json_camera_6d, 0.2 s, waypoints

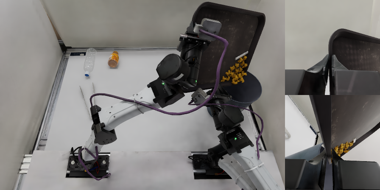R 317 -42 780, -8 -87 49, 39 -48 -79, 7. L 155 -214 559, 19 -97 12, 98 19 -2, 8. Camera 945, -2 -52 -86
{"right": {"position": [0.317, -0.042, 0.780], "rotation": [-0.917, -0.123, -0.379, 0.390, -0.478, -0.787], "gripper": 0.007}, "left": {"position": [0.155, -0.214, 0.559], "rotation": [0.003, -0.117, -0.993, 0.982, 0.189, -0.020], "gripper": 0.008}}

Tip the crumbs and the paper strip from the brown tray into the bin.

{"right": {"position": [0.315, -0.060, 0.762], "rotation": [-0.889, -0.088, -0.450, 0.458, -0.229, -0.859], "gripper": 0.000}, "left": {"position": [0.181, -0.194, 0.509], "rotation": [0.003, 0.121, -0.993, 0.956, 0.292, 0.038], "gripper": 0.000}}
